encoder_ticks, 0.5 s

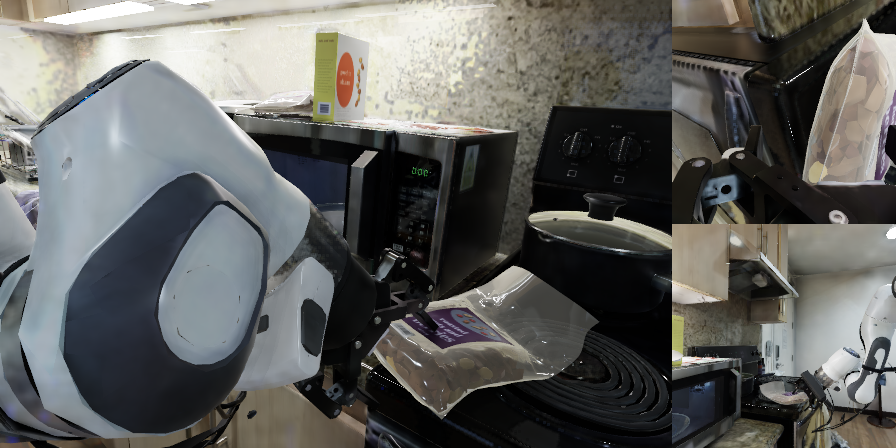R joints -20 23 -13 -129 -54 205 130, 627 -223 88, 69 -10 -71, 70 -12 70, 88. Camera 333 -433 336, 65 70 -29, 74 -67 5
1823,2305,1899,584,1434,4379,3529,88

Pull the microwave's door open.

1826,2309,1899,593,1452,4389,3511,87
